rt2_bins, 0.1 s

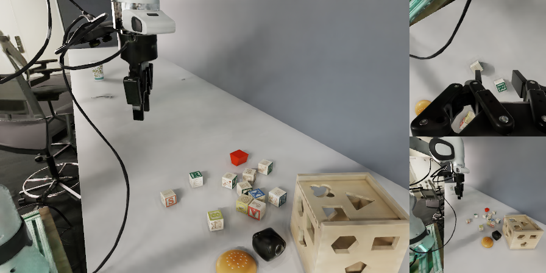R 333 -21 240, -6 6 -100, 63 78 1, 46. Camera 110 -574 458, 52 73 -45, 81 -59 -4

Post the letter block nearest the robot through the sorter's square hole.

0 130 123 119 126 128 102 121
